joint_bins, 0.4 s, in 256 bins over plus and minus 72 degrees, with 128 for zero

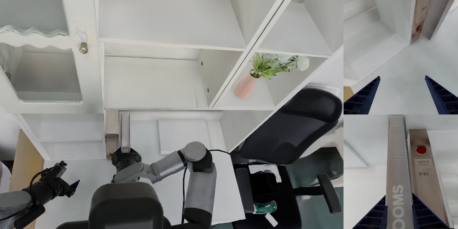R joints -88 -40 92 -127 -26 95 -153, 422 -53 198, 71 -1 -70, 2 100 0, 37. L joints -55 94 -93 -137 -20 25 -3, 330 183 145, 59 -49 -64, -65 -76 -1, 89. Camera 3 3 1257, 48 -24 -84, -12 -97 21

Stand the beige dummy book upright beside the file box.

120 130 138 130 126 123 137 0 128 128 128 128 128 128 128 218
